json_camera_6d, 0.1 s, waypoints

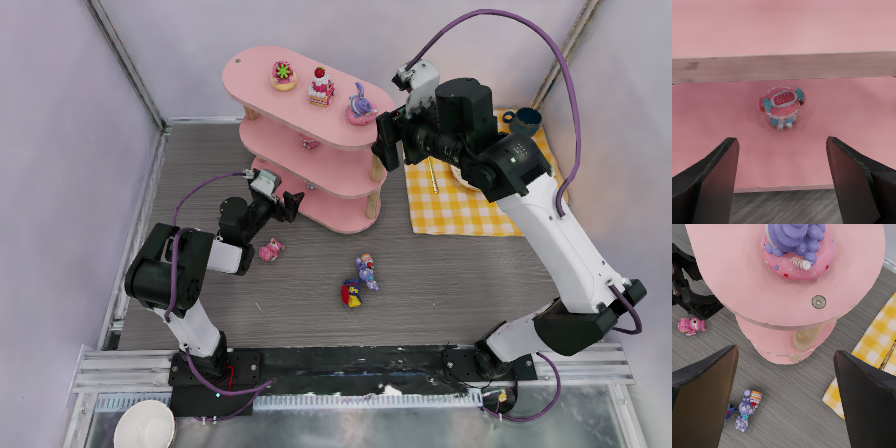R 102 -156 735, -53 -42 73, 81 -52 28, 69. L -118 -89 1010, 54 -72 44, 84 48 -25, 65. Camera 955, -1 -50 -87
{"right": {"position": [0.102, -0.156, 0.735], "rotation": [-0.263, -0.742, -0.617, 0.806, -0.520, 0.282], "gripper": 0.069}, "left": {"position": [-0.118, -0.089, 1.010], "rotation": [0.026, -0.506, -0.862, 0.841, 0.477, -0.255], "gripper": 0.065}}

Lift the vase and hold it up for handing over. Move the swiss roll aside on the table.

{"right": {"position": [0.105, -0.129, 0.745], "rotation": [-0.254, -0.775, -0.579, 0.831, -0.481, 0.279], "gripper": 0.070}, "left": {"position": [-0.128, -0.055, 1.018], "rotation": [0.105, -0.604, -0.790, 0.813, 0.509, -0.281], "gripper": 0.065}}
